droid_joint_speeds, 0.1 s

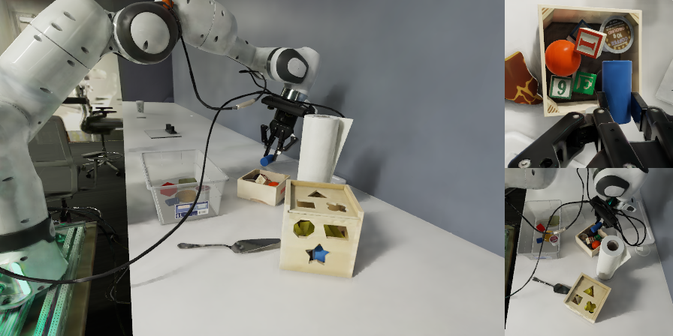R joints 3 40 4 -65 1 87 -31, 650 84 124, -33 4 -94, -58 78 24, 28. Camera 217 -640 351, 43 85 -31, 90 -44 4

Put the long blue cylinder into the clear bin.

[0.03, -0.61, 0.01, -0.80, 0.00, 0.26, 0.05, 1.00]
